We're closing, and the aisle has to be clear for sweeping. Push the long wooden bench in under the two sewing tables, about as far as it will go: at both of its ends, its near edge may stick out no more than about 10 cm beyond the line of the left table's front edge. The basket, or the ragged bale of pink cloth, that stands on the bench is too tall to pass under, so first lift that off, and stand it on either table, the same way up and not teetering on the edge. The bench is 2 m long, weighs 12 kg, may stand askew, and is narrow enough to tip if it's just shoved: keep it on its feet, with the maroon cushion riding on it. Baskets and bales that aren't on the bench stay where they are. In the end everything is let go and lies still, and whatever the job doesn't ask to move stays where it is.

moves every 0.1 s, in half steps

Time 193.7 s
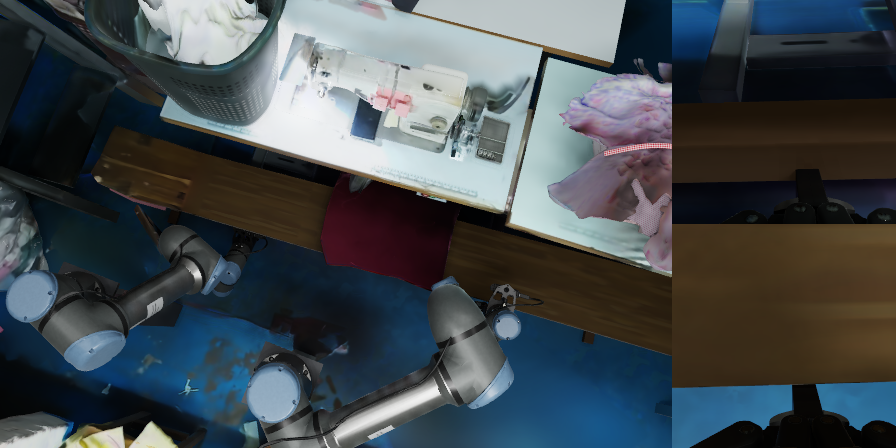C578 R626940270514597522595493470000 L422999361523558578596501471000

R505494511 L505494507
R504492514 L506494508
R505492515 L506492508
R505492515 L507492510
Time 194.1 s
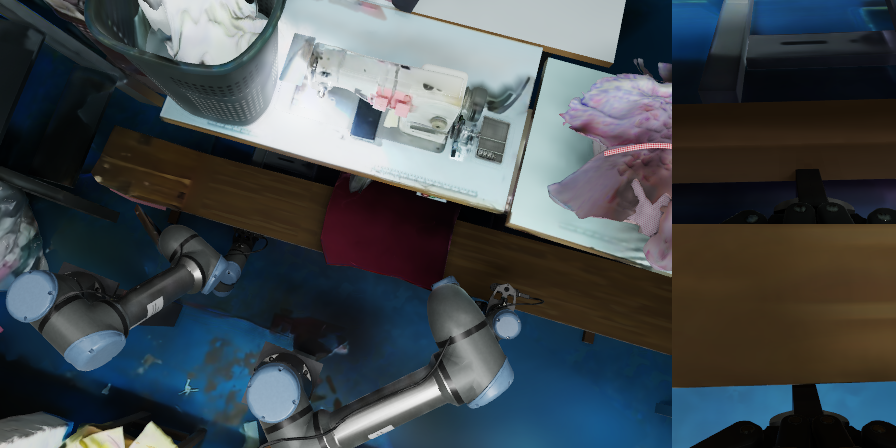C578 R626940270514597521595493470000 L422999362523559578596501471000

R506494515 L507492510
R506494515 L507494510
R506494515 L507494510
R506494515 L507494510
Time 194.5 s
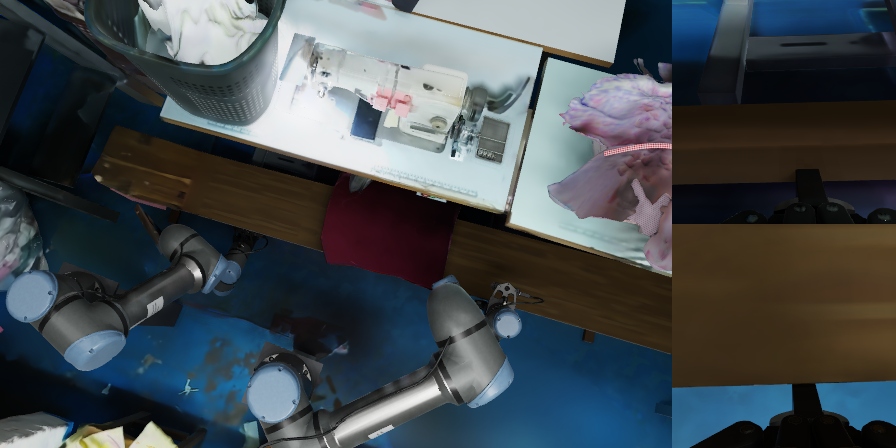C578 R626940271513597521595494470000 L423999362523559578596501471000

R506494515 L505494511
R505494517 L506494513
R505494515 L506492513
R505496515 L506492513
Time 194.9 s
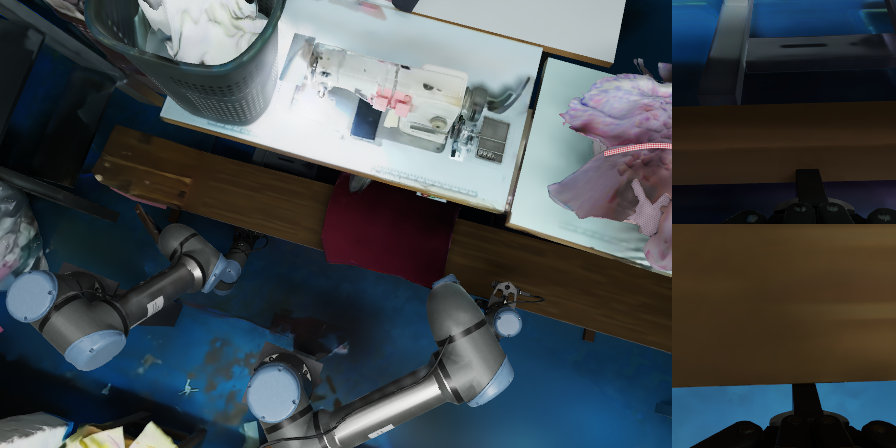C578 R626940271514597521595493470000 L423999363523559578596501471000

R505496515 L506492513
R505496517 L506494513
R500500500500500500500 L500500500
hold
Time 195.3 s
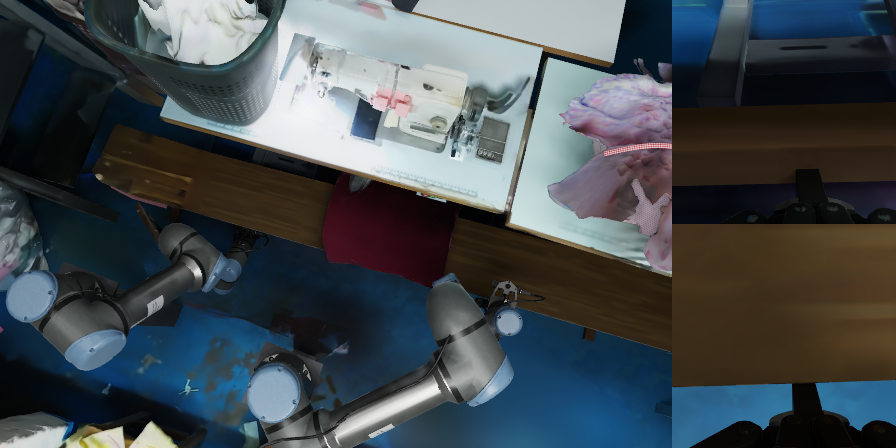C578 R626940272513597521595494470000 L423999363523558578596501471000

R493502488 L497502488
R497500488 L497504488
R498500490 L496504491
R502498495 L496504495
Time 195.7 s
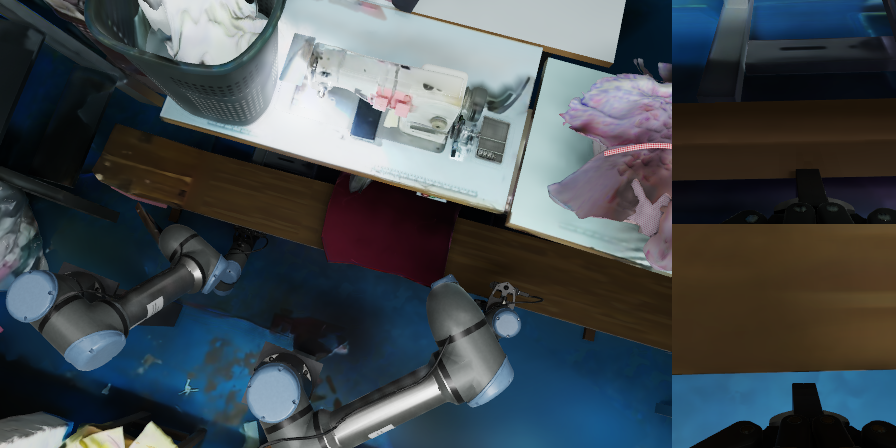C578 R625940271513597521595494470000 L423999363523558578596501471000

R503500497 L497504497
R503500497 L498502496
R507500501 L497504499
R510502509503500497500 L498504501
R509502511 L500502504
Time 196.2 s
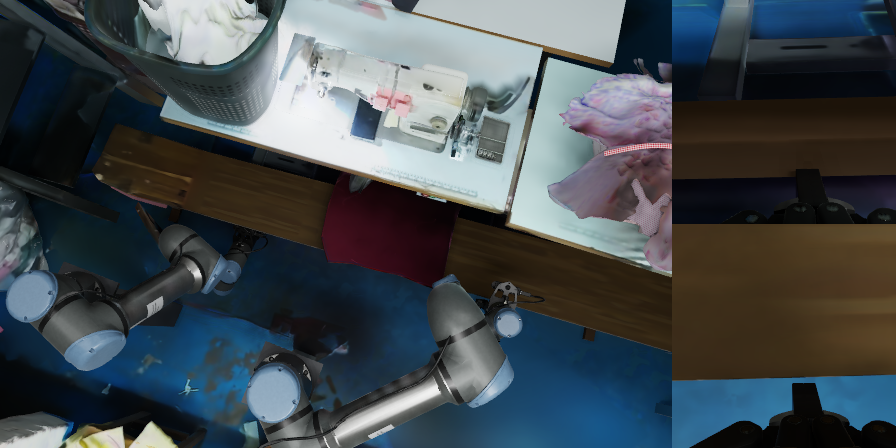C578 R627939272515596522595493470000 L423999363523558578596501471000

R503502507 L500500504
R501500506 L502498506
R501500506 L502498506
R502498510 L505496507
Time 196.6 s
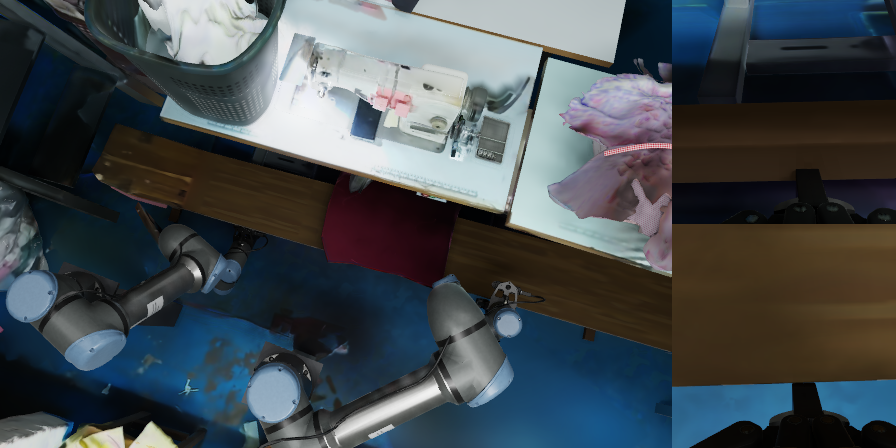C578 R627939272515596523595493470000 L423999363523558578596501471000

R501496513 L505494507
R502496514 L506494508
R503494516 L504496509
R503494523 L506496513
